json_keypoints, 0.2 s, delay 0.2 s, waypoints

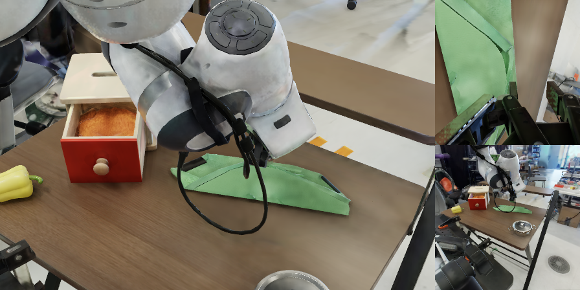R 742 88 72, 49 30 -82, 70 42 58, 39. Camera 210 -402 594, 52 61 -59, 76 -65 0
{"arm": {"points": [683.0, 51.4, 169.8, 721.4, 75.5, 54.9, 762.6, 100.4, 89.0]}}

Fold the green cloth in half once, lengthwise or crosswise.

{"arm": {"points": [635.7, 25.6, 268.5, 654.2, 38.1, 138.7, 731.4, 84.2, 199.6]}}
